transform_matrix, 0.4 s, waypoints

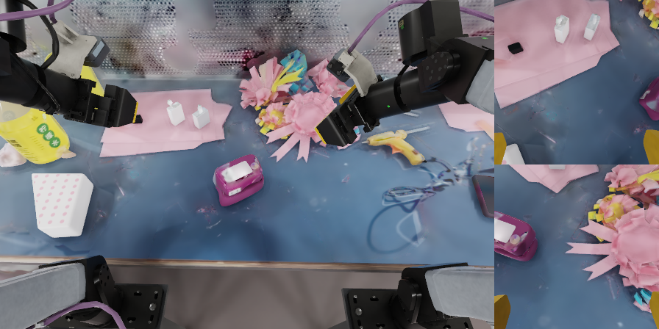R 307 -145 198, 41 56 -72, 80 -60 -1, 92. L 280 264 238, 56 -23 -79, -29 -95 7, 92. Camera -77 3 562, 59 3 -81, 2 -100 -2
right matrix: 0.442 0.796 0.413 0.307 0.565 -0.605 0.561 -0.145 0.697 -0.015 -0.717 0.198; gripper: 0.092
left matrix: 0.772 -0.292 0.564 0.280 -0.193 -0.954 -0.230 0.264 0.605 0.068 -0.793 0.238; gripper: 0.092

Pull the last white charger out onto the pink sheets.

done
